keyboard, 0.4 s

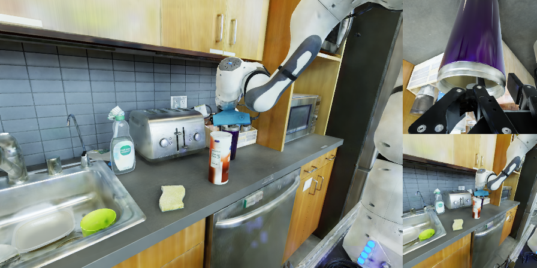R 114 217 865, 8 76 64, -100 10 0, 34. Camera 494, 1 28 96, 100 -4 0

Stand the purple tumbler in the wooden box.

> x34
